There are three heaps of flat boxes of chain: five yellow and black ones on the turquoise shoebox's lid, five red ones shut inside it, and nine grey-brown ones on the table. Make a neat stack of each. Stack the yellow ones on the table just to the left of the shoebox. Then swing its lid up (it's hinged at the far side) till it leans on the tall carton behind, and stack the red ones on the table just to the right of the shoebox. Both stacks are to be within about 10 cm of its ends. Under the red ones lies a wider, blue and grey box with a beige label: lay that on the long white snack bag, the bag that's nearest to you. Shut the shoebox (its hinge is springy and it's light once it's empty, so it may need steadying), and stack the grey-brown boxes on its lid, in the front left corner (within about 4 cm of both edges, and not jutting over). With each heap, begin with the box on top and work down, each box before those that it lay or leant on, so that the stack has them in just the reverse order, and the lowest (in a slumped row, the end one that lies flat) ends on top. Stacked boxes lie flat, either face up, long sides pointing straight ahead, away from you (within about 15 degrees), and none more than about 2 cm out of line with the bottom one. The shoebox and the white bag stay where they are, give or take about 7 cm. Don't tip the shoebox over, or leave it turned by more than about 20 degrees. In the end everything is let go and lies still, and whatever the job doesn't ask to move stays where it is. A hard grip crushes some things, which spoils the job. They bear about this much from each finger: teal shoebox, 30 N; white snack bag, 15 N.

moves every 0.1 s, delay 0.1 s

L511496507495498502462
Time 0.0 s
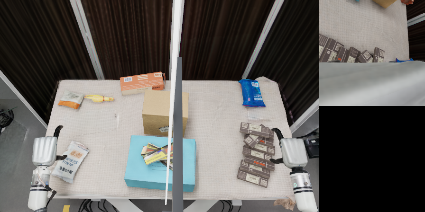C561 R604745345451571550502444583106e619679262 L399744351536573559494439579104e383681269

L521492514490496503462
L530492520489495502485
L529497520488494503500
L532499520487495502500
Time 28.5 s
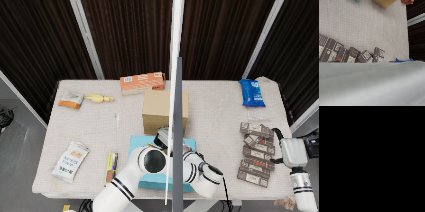C561 R604745345451571550502444583106e619679262 L498756344480597487475507596062e488674308

L500508501
L500507501
L500505501
L501502501501500500460
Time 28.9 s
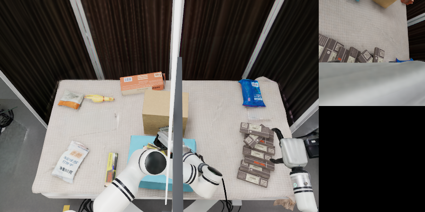C561 R604745345451571550502444583106e619679262 L498759344480597487475507596062e488676308

L501501501501500500460
L501500500501500500473
L500499501501500499486
L500499501500500500486
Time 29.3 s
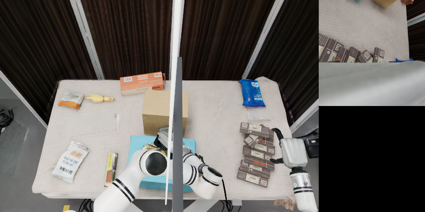C561 R604745345451571550502444583106e619679262 L499759344480597488475507597035e488677307

L500500501500500500486
hold
hold
hold
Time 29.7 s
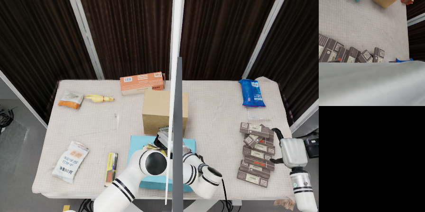C561 R604745345451571550502444583106e619679262 L499759344480597488475507596035e488676308

hold
L500482500499502500490
L500464500497504500490
L495456506495507500490
L491460510493510500490
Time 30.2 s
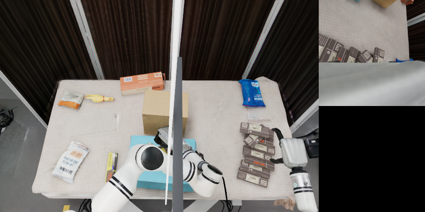C561 R604745345451571550502444583106e619679262 L498748345478596485482511598035e483668311

L484471518493511500490
L480481523493511499490
L476490526493510499490
L476494528493510499490
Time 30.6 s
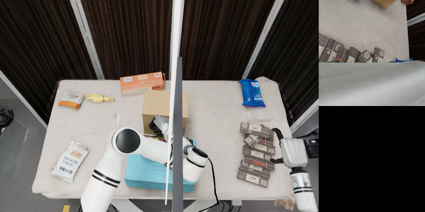C561 R604745345451571550502444583106e619679262 L492740351474594479496520598034e470658317

L476498528493510499490
L475499529494510499490
L475499528493510499490
L474499527493510499490
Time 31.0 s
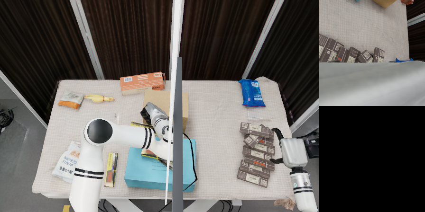C561 R604745345451571550502444583106e619679262 L481739364469591473514532594034e452654321

L472500522494509499490
L469500517494509499490
L468500502497512497490
L469500490501514495490
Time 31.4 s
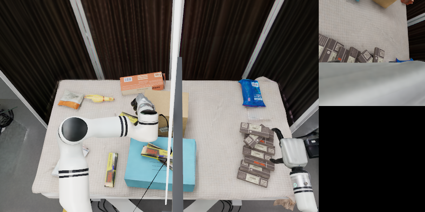C561 R604745345451571550502444583106e619679262 L469739370465590472529538588034e435652319

L471500480503516496490
L474499477504515496490
L477501474503516495490
L476503474503516496490
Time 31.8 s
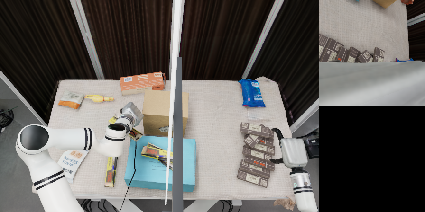C561 R604745345451571550502444583106e619679262 L458740360466592483551533580034e414648309

L476507475504516496490
L478511475504516496490
L479515476503516496490
L480518476503516496490
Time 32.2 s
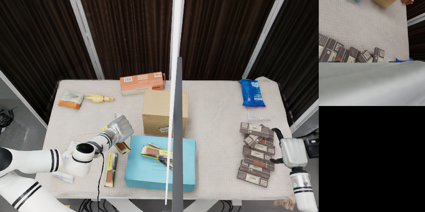C561 R604745345451571550502444583106e619679262 L450744350468595495570527567034e396651293

L482523479503515496490
L484527480503515496490
L487530484503516495490
L489532486502516495490
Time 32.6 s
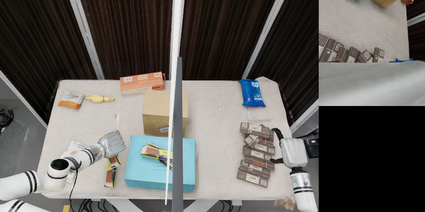C561 R604745345451571550502444583106e619679262 L444753343472596505583521552034e386660279

L493534488502516495490
L495534491503516495490
L498535493503516495490
L500535495502516495490
